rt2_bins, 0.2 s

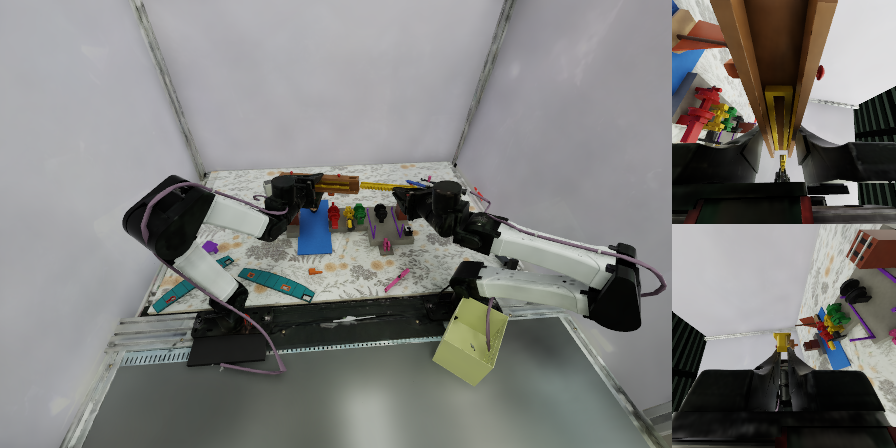R 236 -154 238, 97 17 -15, -15 -5 -99, 10. L 334 66 207, 93 -34 -11, 14 6 99, 48. Camera -381 67 707, 73 -6 -69, -8 -100 0

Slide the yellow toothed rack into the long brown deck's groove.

0 131 133 128 128 129 129 255 128 128 128 128 128 128 241
